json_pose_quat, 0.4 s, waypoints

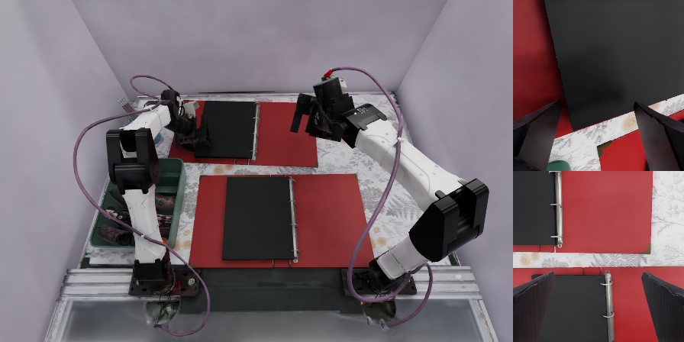R 389 -119 229, 71 14 -69, -6 -96 -26, 91. L 475 247 36, 29 -39 -88, -9 -92 38, 80. Camera -128 21 852, 52 2 -86, 0 -100 -2
{"right": {"position": [0.389, -0.119, 0.229], "rotation": [0.111, -0.915, 0.078, -0.381], "gripper": 0.091}, "left": {"position": [0.475, 0.247, 0.036], "rotation": [0.198, 0.968, -0.015, 0.152], "gripper": 0.080}}

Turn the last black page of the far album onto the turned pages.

{"right": {"position": [0.386, -0.122, 0.227], "rotation": [0.106, -0.916, 0.079, -0.378], "gripper": 0.092}, "left": {"position": [0.475, 0.217, 0.037], "rotation": [0.186, 0.971, -0.008, 0.153]}}
